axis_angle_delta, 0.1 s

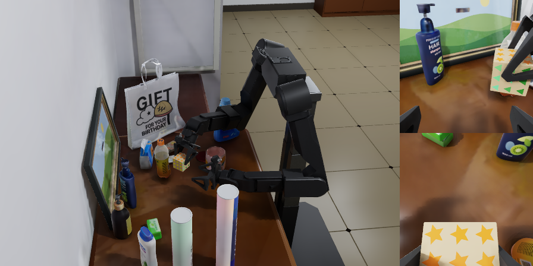R 429 50 167, 43 46 -78, 74 -68 1, 54. L 364 161 176, 89 -44 -11, -44 -90 0, 80. Camera 487 1509 1312, -8 -82 -56, -100 10 0

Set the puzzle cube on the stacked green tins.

right position: 0.6 2.8 1.0; rotation: 0.13 0.00 0.99 5.1; gripper: 1.3
left position: -0.3 0.0 -0.2; rotation: 0.66 0.48 -0.58 0.4; gripper: 8.2
